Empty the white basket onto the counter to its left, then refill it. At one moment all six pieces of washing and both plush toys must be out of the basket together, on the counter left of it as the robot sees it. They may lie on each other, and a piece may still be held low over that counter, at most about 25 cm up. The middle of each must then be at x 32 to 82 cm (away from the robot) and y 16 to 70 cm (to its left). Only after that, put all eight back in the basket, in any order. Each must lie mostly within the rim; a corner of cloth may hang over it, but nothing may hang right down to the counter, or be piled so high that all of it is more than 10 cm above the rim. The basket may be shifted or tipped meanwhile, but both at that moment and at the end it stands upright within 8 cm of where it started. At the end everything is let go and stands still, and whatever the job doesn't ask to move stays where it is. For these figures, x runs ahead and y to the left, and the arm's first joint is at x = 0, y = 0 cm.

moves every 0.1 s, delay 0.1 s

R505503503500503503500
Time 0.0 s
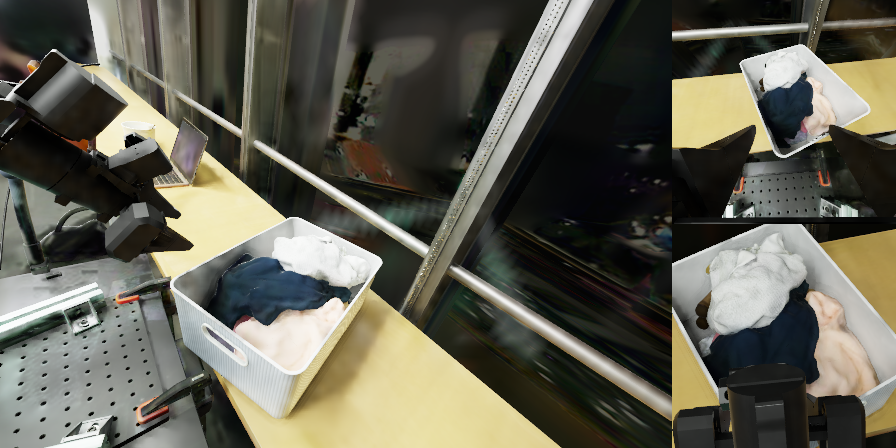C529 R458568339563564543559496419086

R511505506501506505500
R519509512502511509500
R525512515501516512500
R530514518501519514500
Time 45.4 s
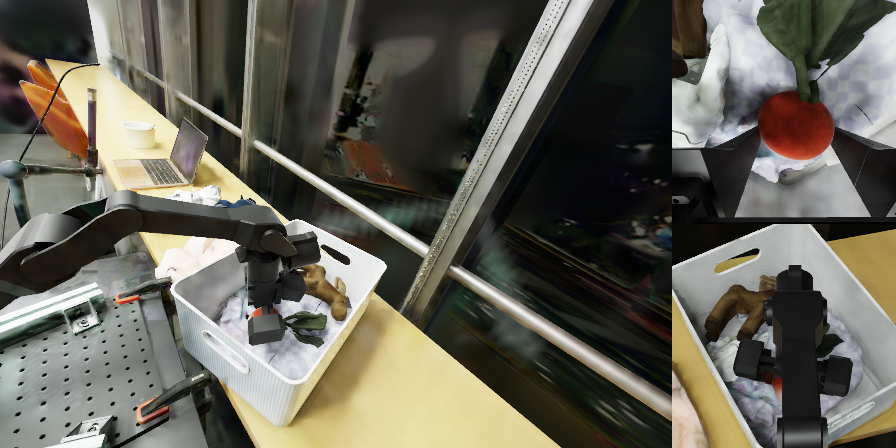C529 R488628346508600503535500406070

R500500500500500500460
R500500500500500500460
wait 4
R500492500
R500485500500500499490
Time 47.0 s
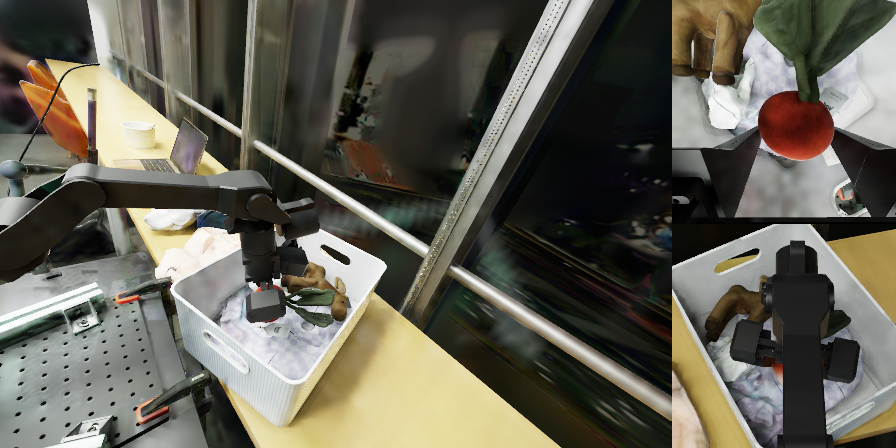C529 R489607346521597511535503406070

R500444502508500486490
R500444501508500486490
R500446501508500487490
R501449501508500487490
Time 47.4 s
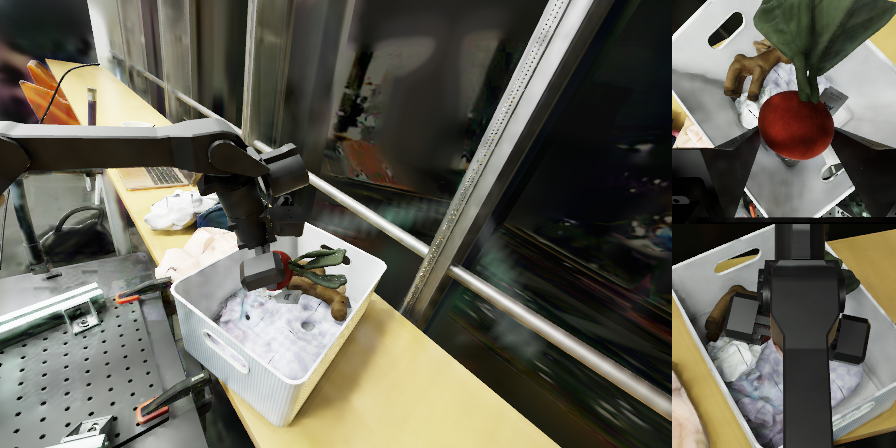C529 R490585347539590521536506407070

R500461501506500490490
R500472501504499493490
R500487500502500497490
R500496501
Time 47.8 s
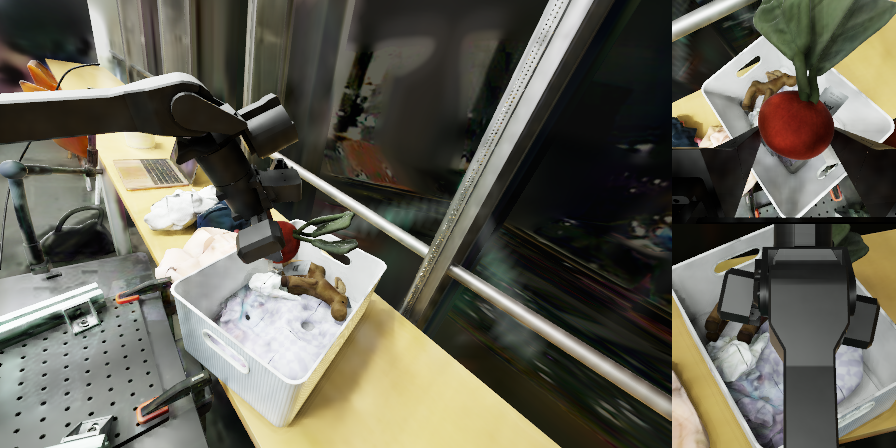C529 R491573347548583527536508407070

hold
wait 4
R492501508500497500490
R484501514499495500490
R471501527499490499490
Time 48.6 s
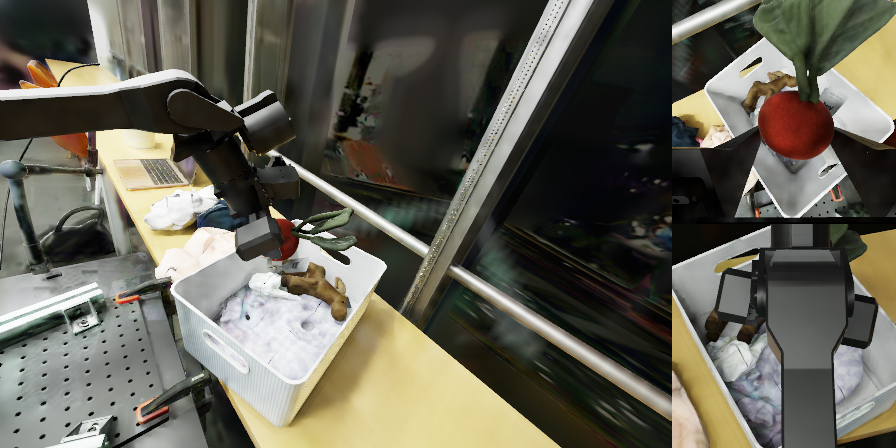C529 R488574350547584528539508408070

R463500535500486498490
R457501540500484497490
R455501542500484497490
R454501543499484497490
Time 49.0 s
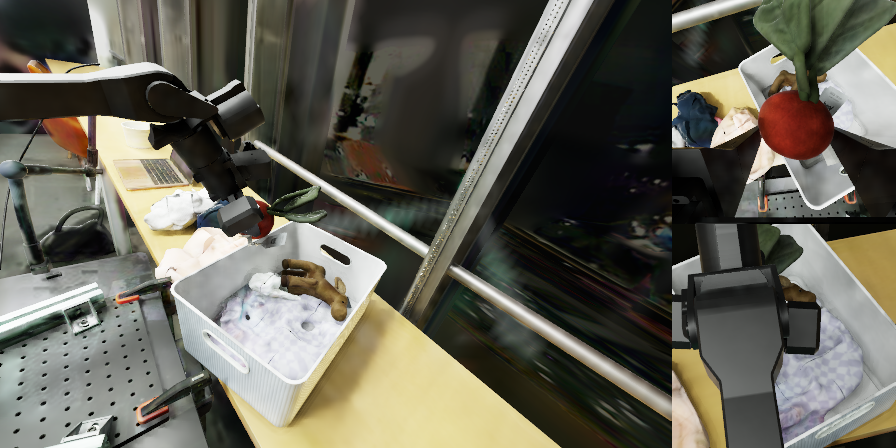C529 R473574366543582537558507418070

R454501543499483498490
R455501542500483498490
R455501542500483497490
R454502543500483497490
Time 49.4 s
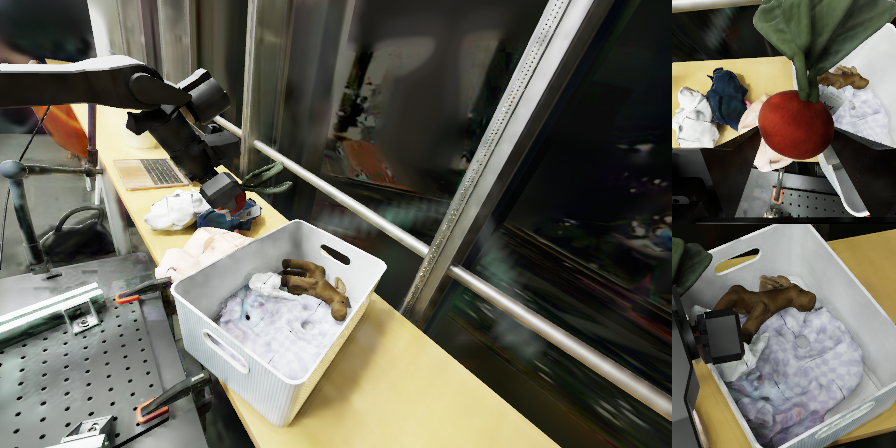C529 R455574384536581546575504434070

R454501543500483497490
R454502543499484498490
R454501542499484498490
R456511540498484498490
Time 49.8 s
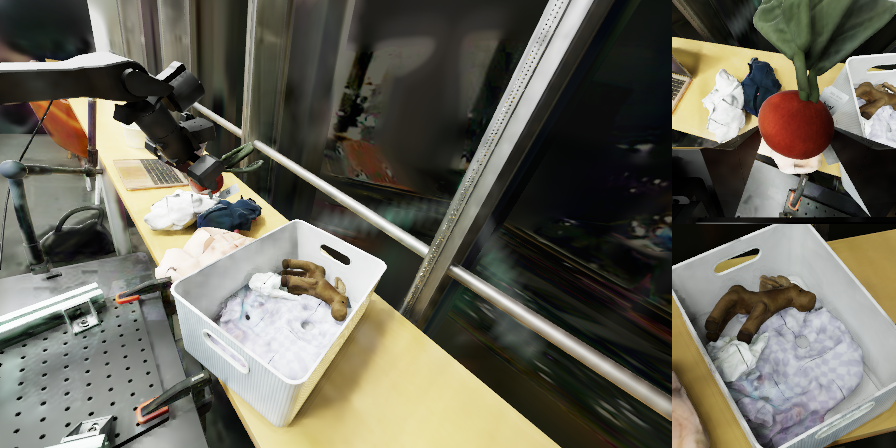C529 R437575402527581553588501453070

R457520539497484499490
R463533534494486500490
R467542529492487501490
R473549523491489501490
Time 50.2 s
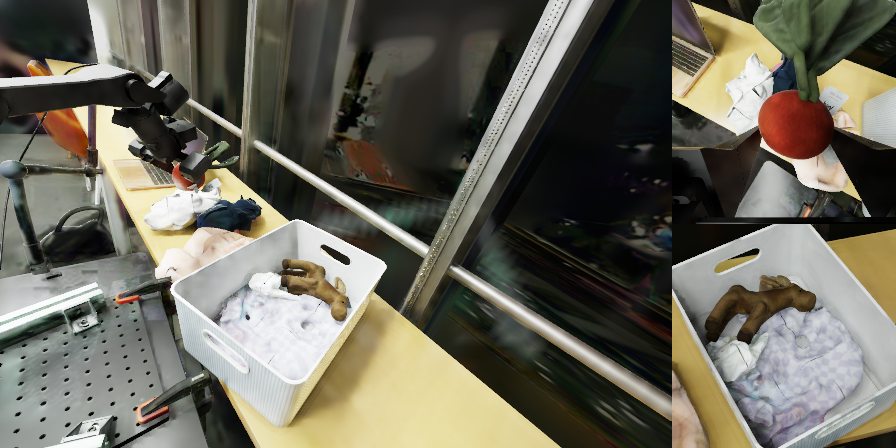C529 R421588417517585551596498472070

R476553520491491502490
R483553514490494502490
R487552509490496502490
R493547505491498502490
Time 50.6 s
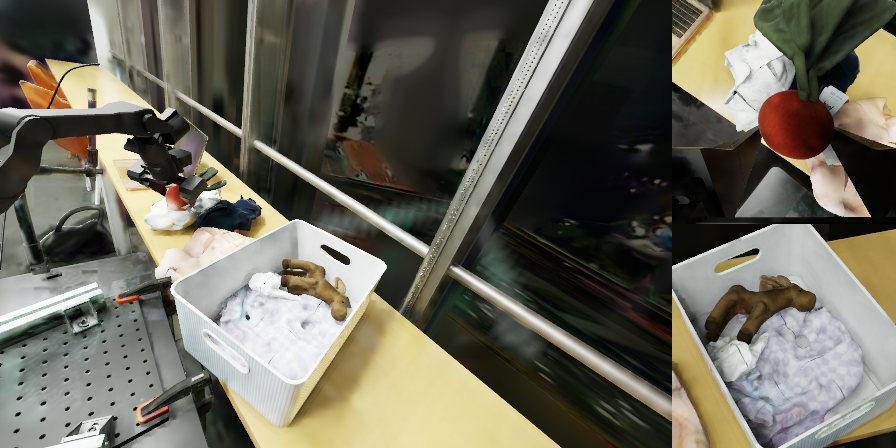C529 R414609422509591540598498481070

R496546503491499502490
R498539503494500501490
R498533502495500501490
R500529502496500501490
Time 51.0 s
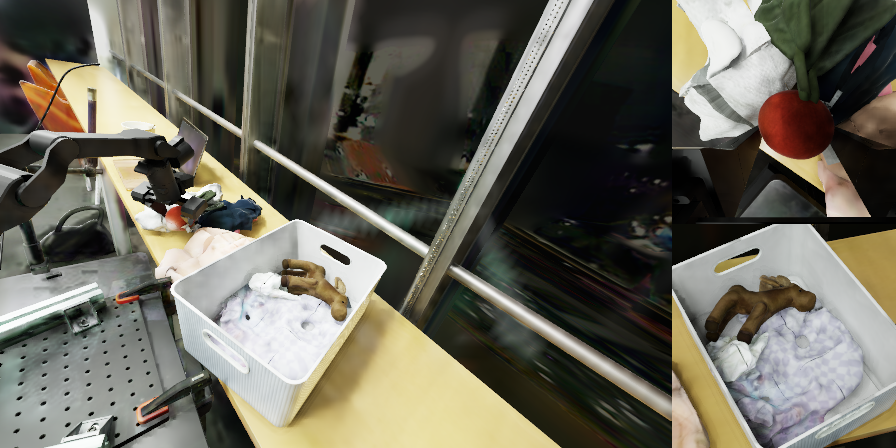C529 R412625424507594532598498483070

R501527502496500501490
R501517501498500500517
R500508500499500500517
R500504498499500500516
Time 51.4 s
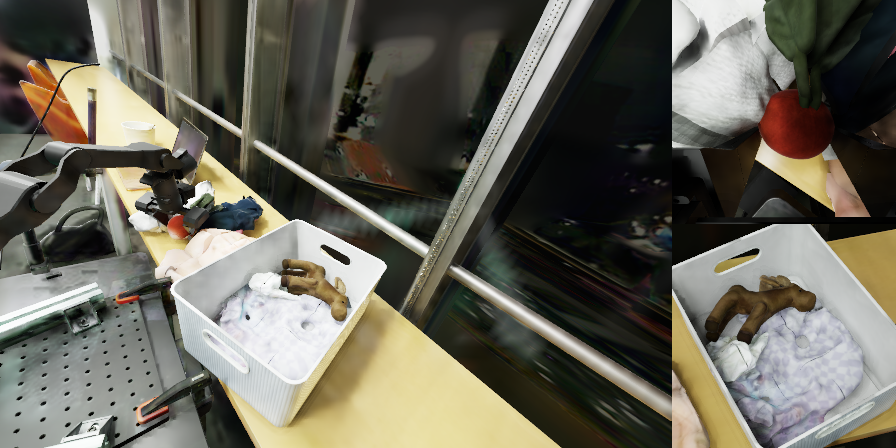C529 R412632423507596528598498483087

hold
hold
hold
hold
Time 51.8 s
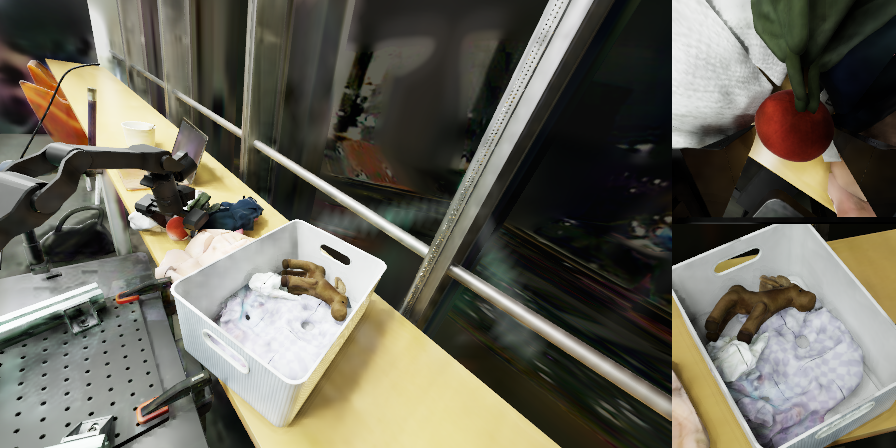C529 R412632423507596528598498483085

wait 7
R499490498
R499479495502500500500
R498466493503500500500
R497462491503500500500
R501460490504501499500
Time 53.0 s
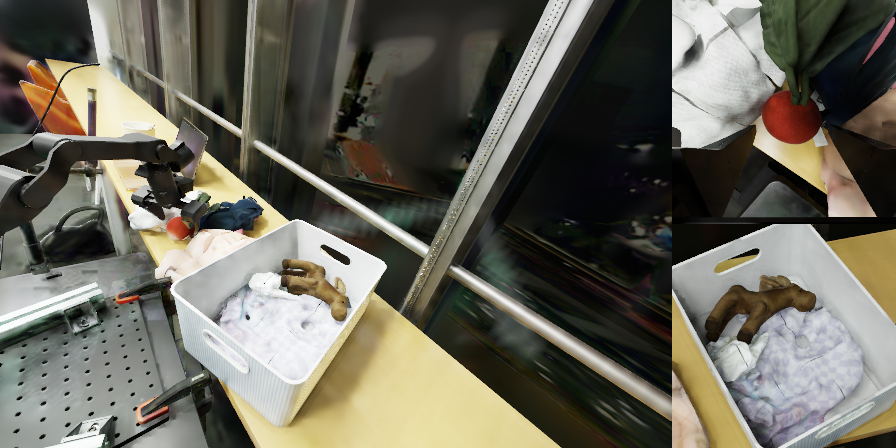C529 R412621421507595531598498482085

R503460489504502499500
R514464484504506500467
R524468479504510501467
R539473474504515502482
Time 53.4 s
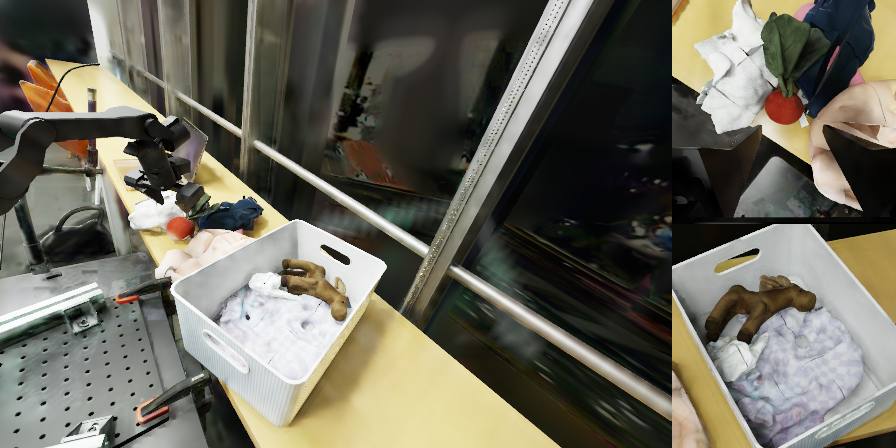C529 R417606415510593536597499475050

R548476471505518503500
R553477469505520503500
R553477469505520503500
R553480469505519503500
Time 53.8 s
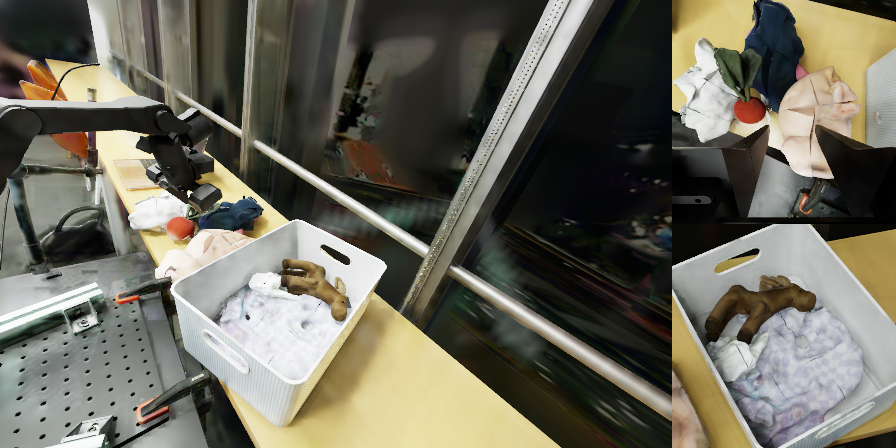C529 R437596402517591538587505450053

R554481468506519502500
R555485468505518502500
R554488468505518502500
R555492467506517501500
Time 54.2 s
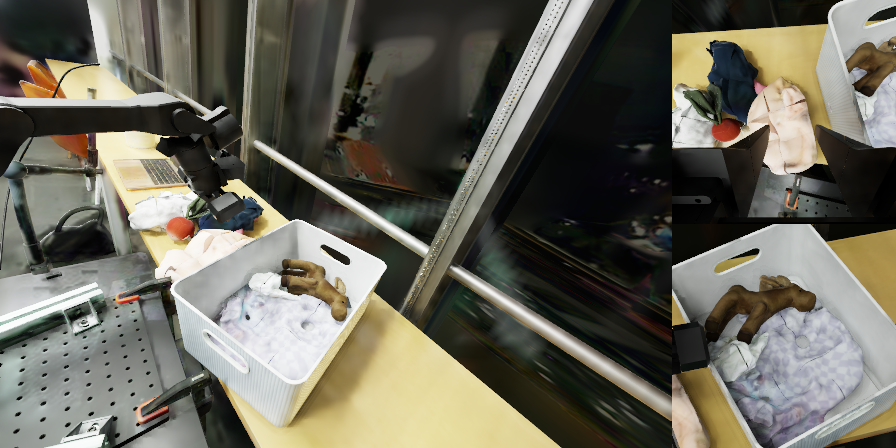C529 R459590388525589539571511430053

R556496467506516501500
R556497468506515500500
R556498467506515500500
R552508470505518502500
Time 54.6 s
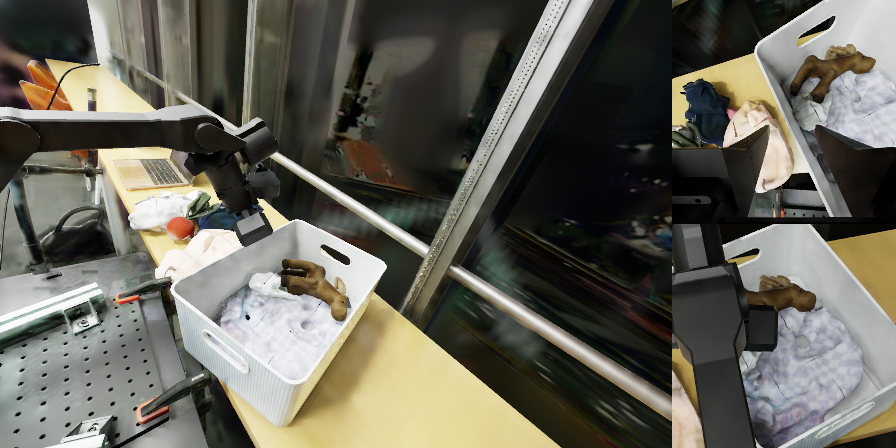C529 R481589374534585540553518417053

R547516473505520504500
R529523483503518506500
R515524491501515506500
R503515499500508504500
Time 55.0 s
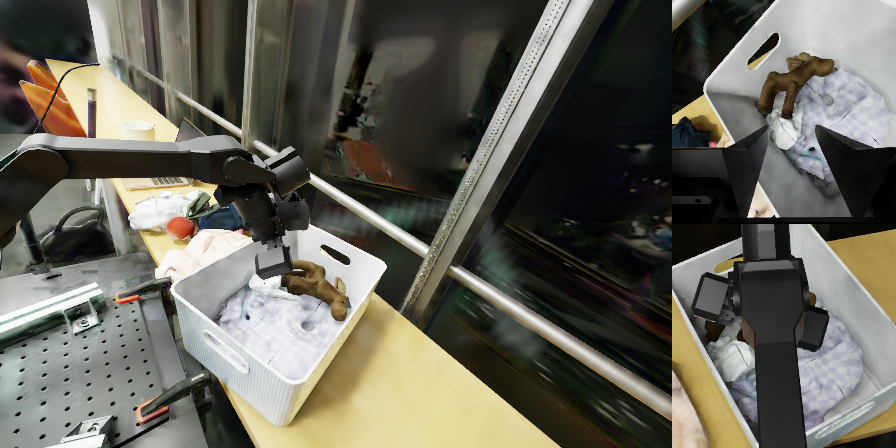C529 R493597366537586534530524408053

R500505500500503501500
hold
hold
hold
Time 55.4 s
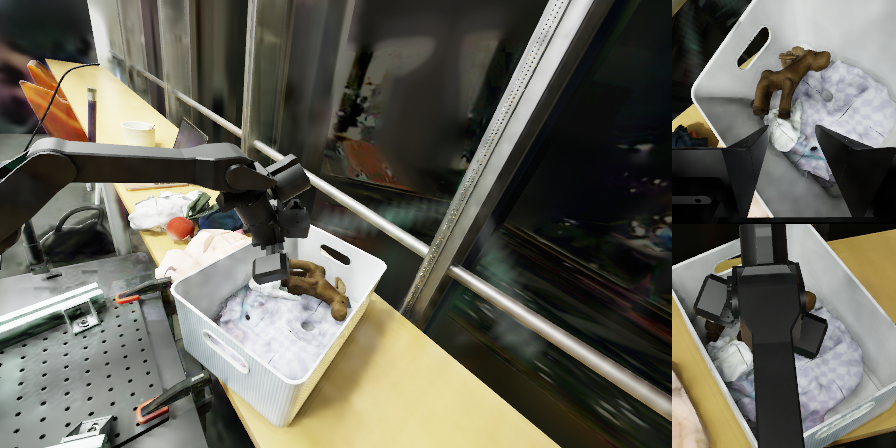C529 R493598366537587533527524407053

hold
R504508504
R506516507
R510528511501500501500
R512532514
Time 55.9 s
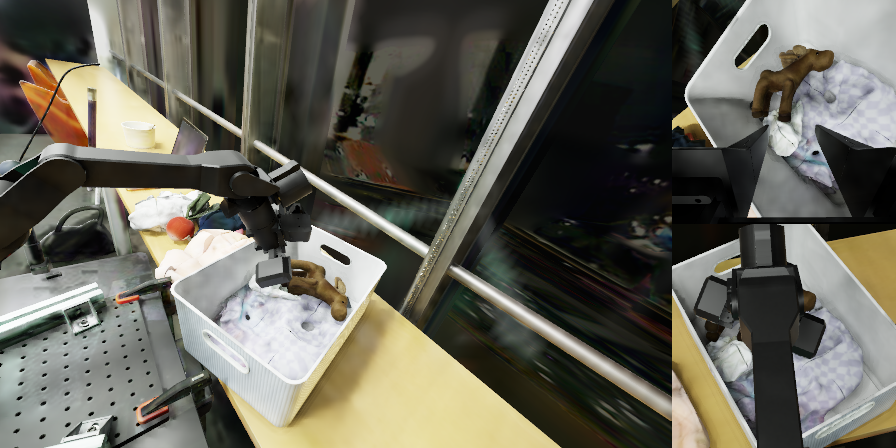C529 R495604368537587534527524407053

R511529513
R509524510
R509520509
R509520508
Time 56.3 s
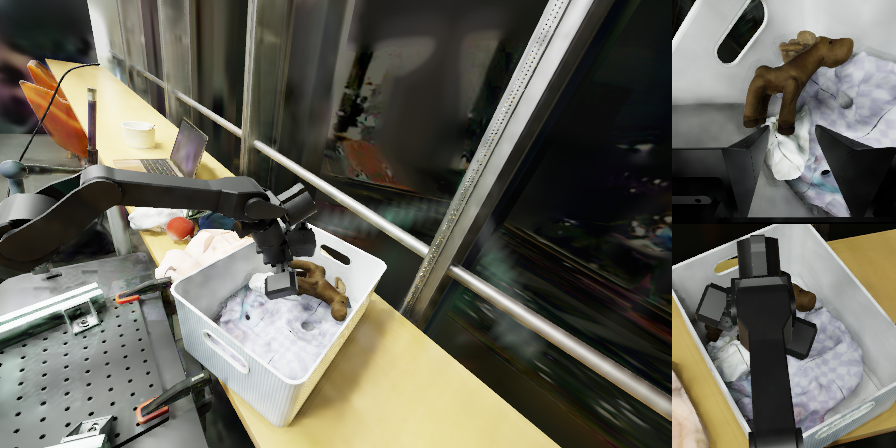C529 R499615373536587534527525407053

R509519508
R508520509
R508518509
R507517507
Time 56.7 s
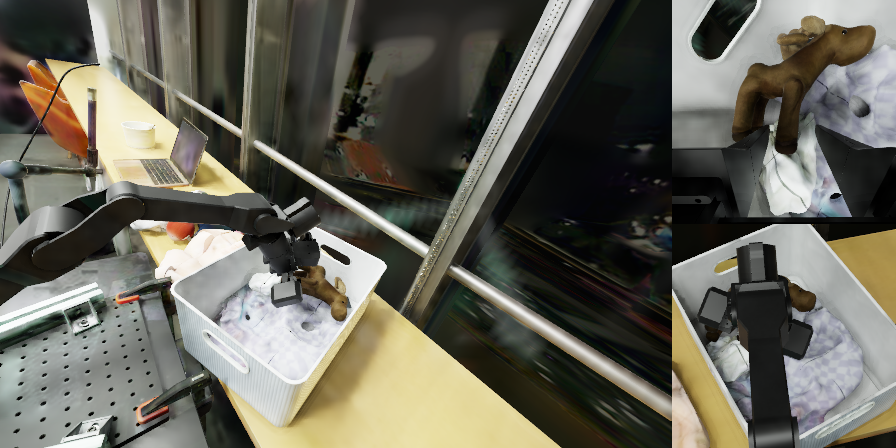C529 R502623376536587534527525407053

R504509504500500501460
R502503501500500501460
R500500500500500500461
R500502500500500500474
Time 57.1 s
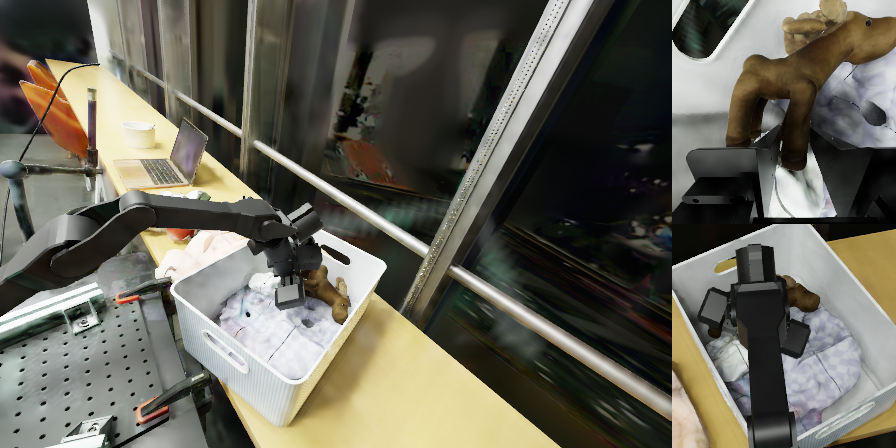C529 R503625377536587534527525407027

R499502499500500500474
R500500499500500500474
hold
hold
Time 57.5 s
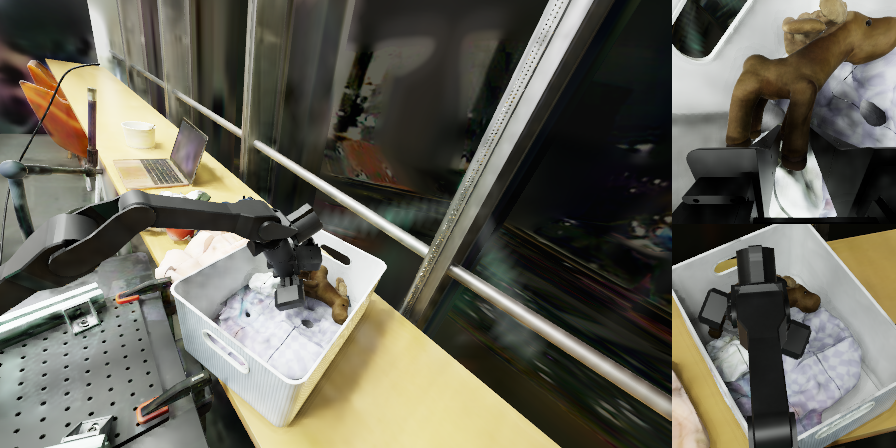C529 R503625377536587534527525407027

hold
hold
R500494500501500499490
R500486500
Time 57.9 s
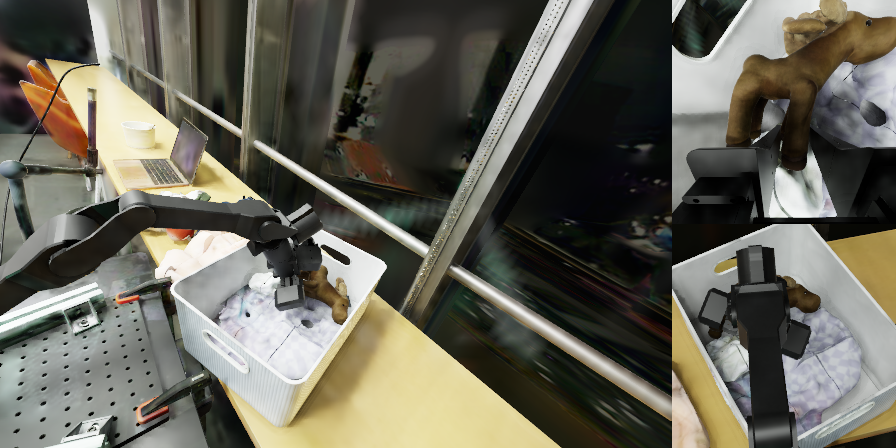C529 R503625377536587534527525407027

R500481500502501498490
R501478500502500497490
R501479500502500497490
R500479499502500497490
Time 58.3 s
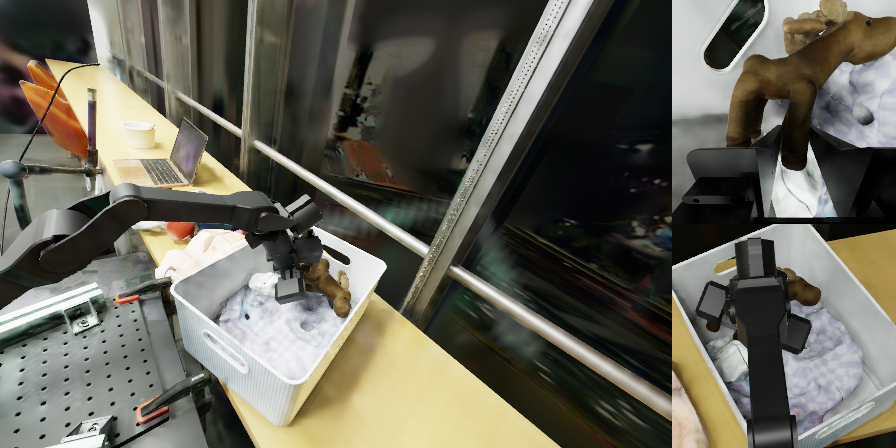C529 R503618377539585536528527408027

R499471496503500495490
R499464494504500494490
R499453492506500492490
R498445491507500491490
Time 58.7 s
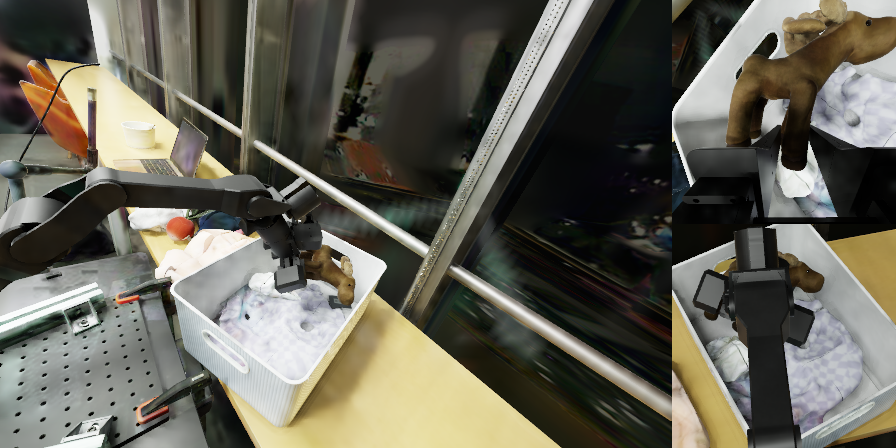C529 R503605375545580540529529409027

R498442490507500491490
R497441490506500491490
R497444490506500491490
R497446490506500491490
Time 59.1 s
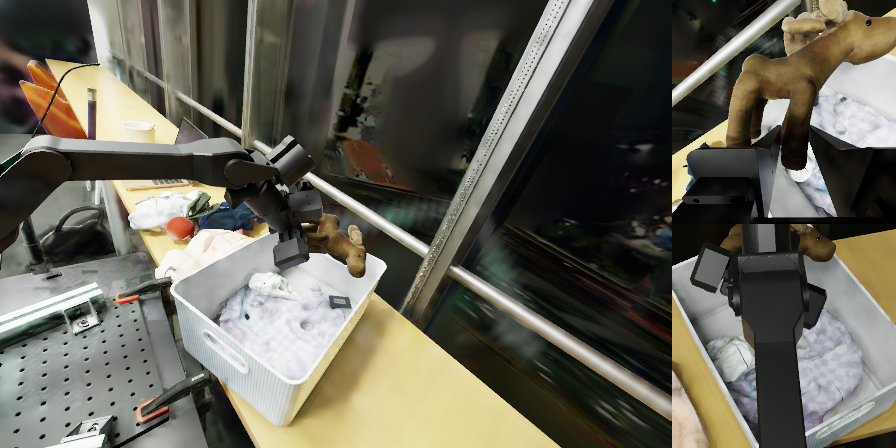C529 R502582372554570547534533412027

R499459493505500494490
R499470495503500495490
R500484497501500497490
R500494498
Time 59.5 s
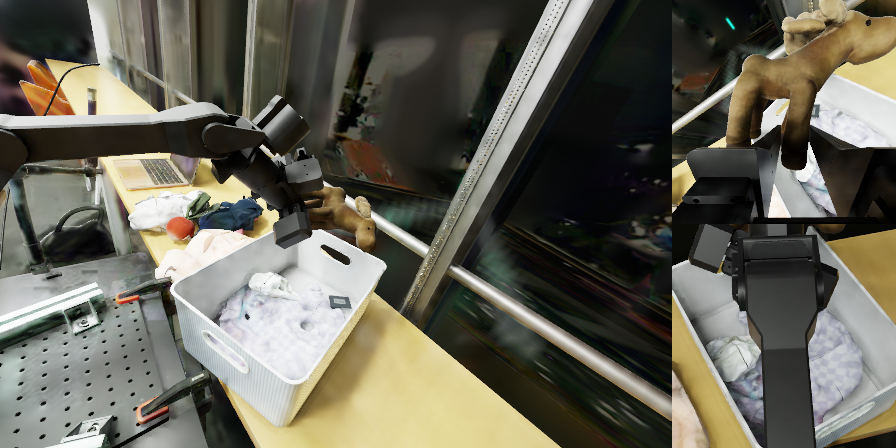C529 R503570371558564550536535414027

hold
hold
R500498500
R501498499
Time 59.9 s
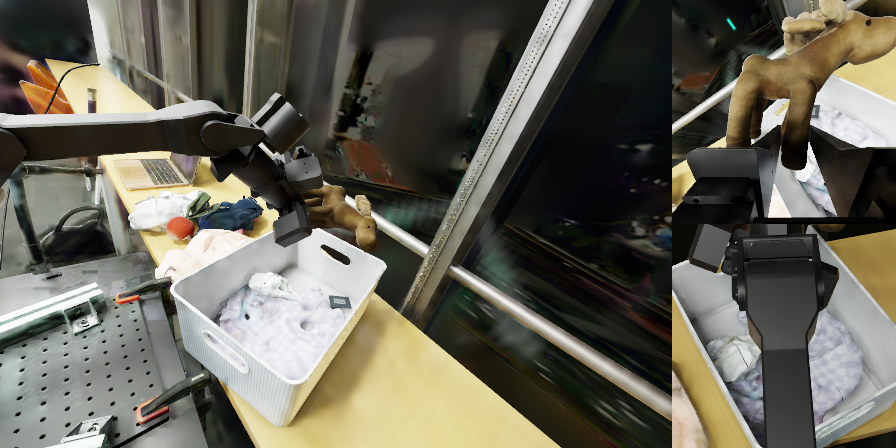C529 R503570371558564550536535414027

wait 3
R491499507500497500490
R482499513500494500490
R467500524499488499490
R458500531498484498490
R451501536498481498490
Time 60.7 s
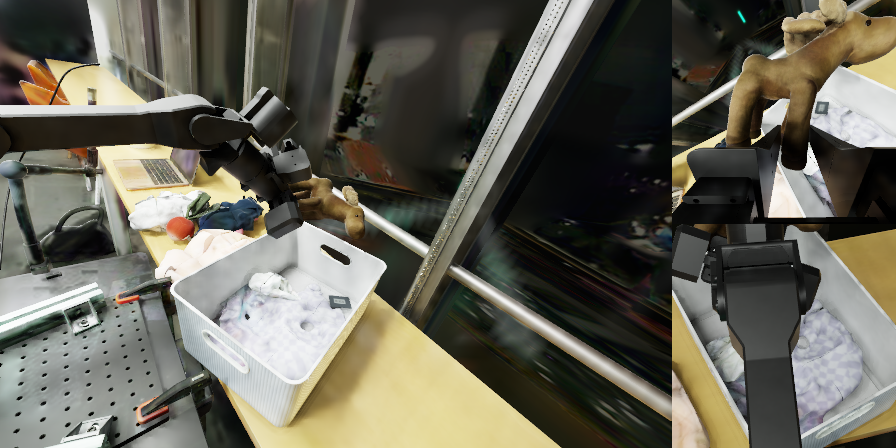C529 R492569379552564557548533419027

R449500537498480499490
R448501537498480499490
R447499537498480498490
R448501537498480498490
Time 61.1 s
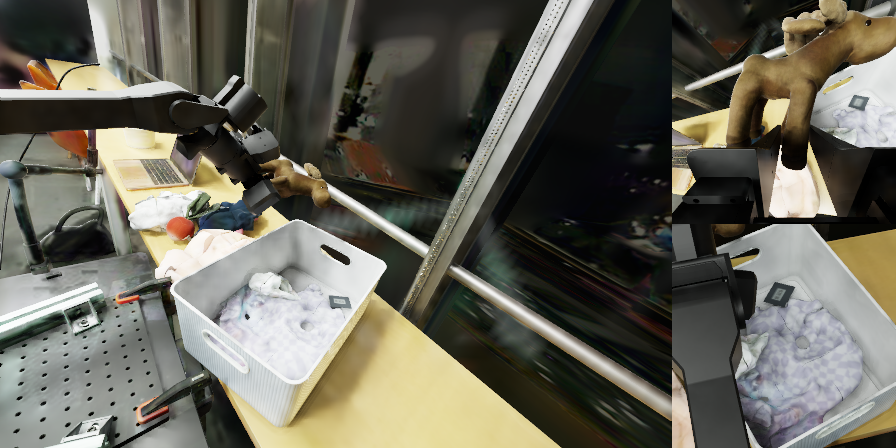C529 R471569395536564568570530435027

R448502537498480499490
R452512533496481500490
R455521530493483502490
R469537520490488504490
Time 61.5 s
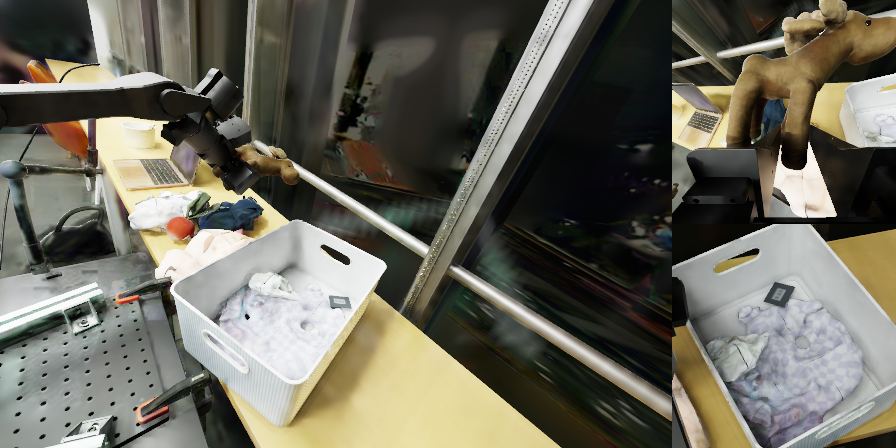C529 R452572410517568572584527454027

R479547510488493506490
R492554502487497506490
R496555498486499507490
R499550497488500506490
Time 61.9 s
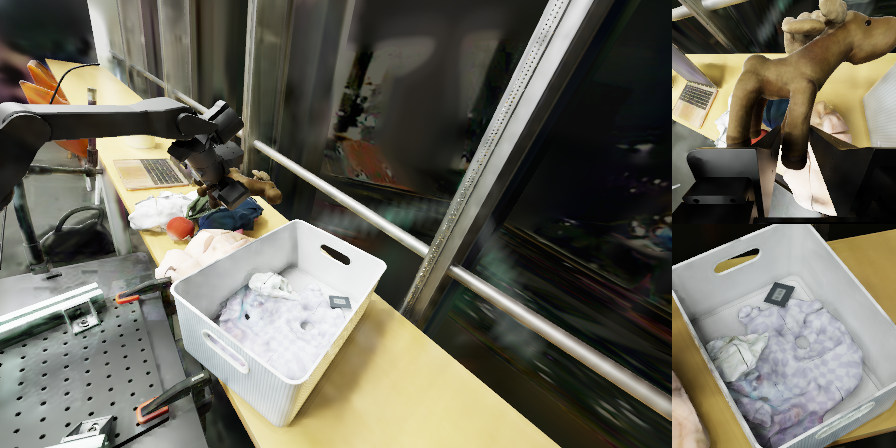C529 R446592411506580560585527455027

R499546498490500505490
R500538501493500503490
R500534502495500502490
R499529504
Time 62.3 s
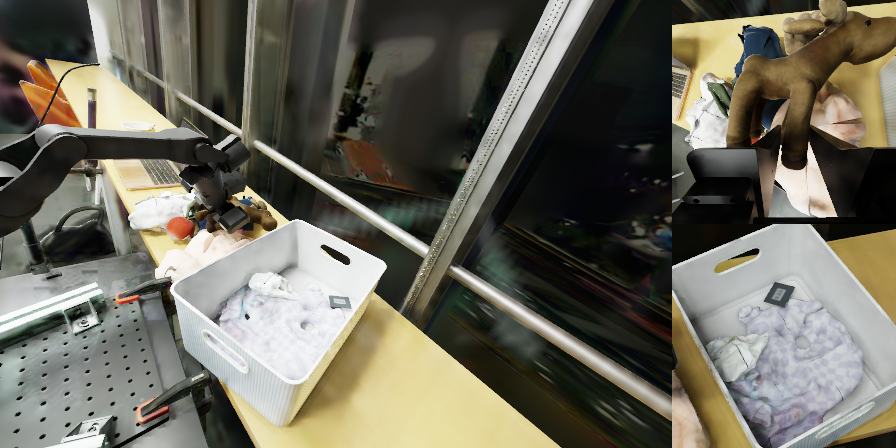C529 R446608410502586550583526452027

R499526505
R500515503500500500529
R500505501500500500529
R500501500500500500527
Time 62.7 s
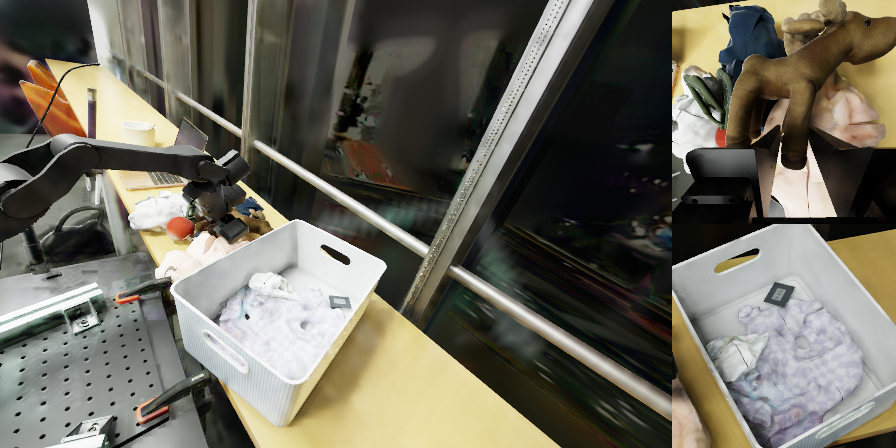C529 R446615411502587550584526452049

R500501500500500500506
R499502499
hold
hold
